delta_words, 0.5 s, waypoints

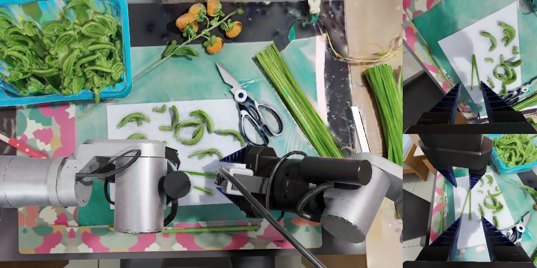R 37 932 -26, -71 70 7, 10 1 99, 50. L -71 946 -39, 0 100 -1, 32 1 95, 49. Camera 1020, 0 100 5, 100 0 0

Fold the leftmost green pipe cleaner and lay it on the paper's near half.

R right 6 up 24 away 6 tipaway 1 open 1 L left 26 up 32 away 6 tipaway 1 open 2
